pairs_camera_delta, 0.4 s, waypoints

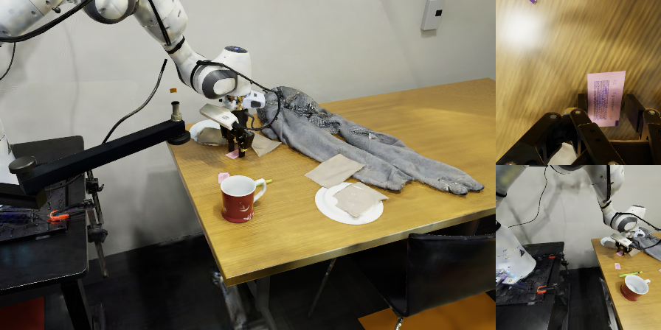R -38 -45 1459, -1 84 55, -70 -40 59, 45. Camera 779, 1 -83 -55

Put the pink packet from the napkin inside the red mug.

position x=-2 y=-3 z=-4 rotation rx=-0.3 ry=-0.2 rz=+0.3 grip=-45
